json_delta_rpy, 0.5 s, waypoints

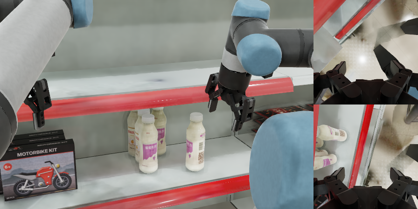R 327 -212 263, 29 1 -96, -93 -25 -28, 85. L 322 270 316, -1 -1 -100, -65 -76 1, 85. Camera -487 257 610, 89 -32 -32, -34 -94 0

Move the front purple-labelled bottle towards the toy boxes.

{"right": {"position": {"x": 43.5, "y": 76.0, "z": -57.7}, "rotation": {"roll": 37.9, "pitch": -15.2, "yaw": -53.0}}, "left": {"position": {"x": -0.1, "y": 0.0, "z": -0.1}}}
